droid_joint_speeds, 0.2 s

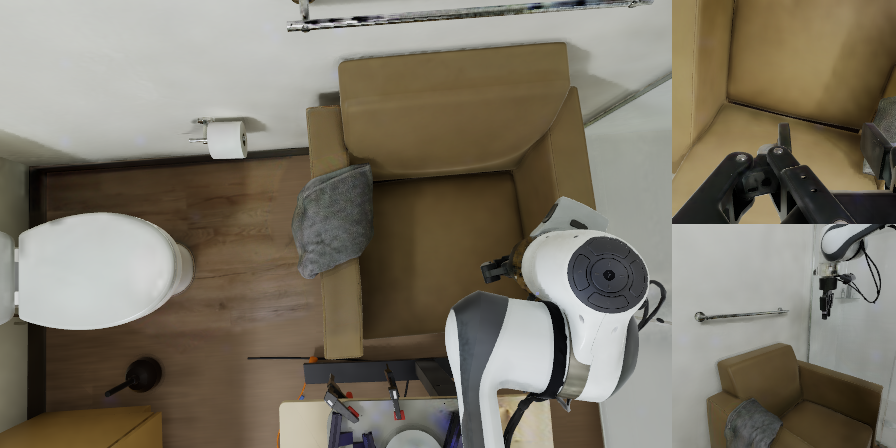R joints -4 -17 -9 -124 -10 112 -22, 467 -150 367, 5 -17 -98, -21 96 -17, 53. Camera 464 159 1105, 11 -1 -99, -5 -100 1

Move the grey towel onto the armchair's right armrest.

[0.14, 0.03, 0.02, -0.23, 0.04, 0.26, -0.36, 0.62]
